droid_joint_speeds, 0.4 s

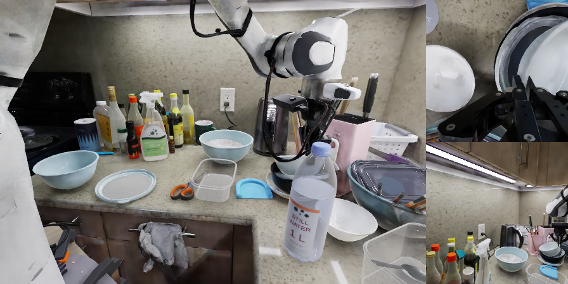R joints -3 28 -22 -101 9 125 25, 596 -252 136, -5 -4 -100, 77 63 -6, 6. Camera -10 -354 400, 76 54 -36, 58 -81 0

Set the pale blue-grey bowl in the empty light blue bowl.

[0.13, -0.41, -0.02, -0.29, -0.16, -0.07, 0.12, 1.00]
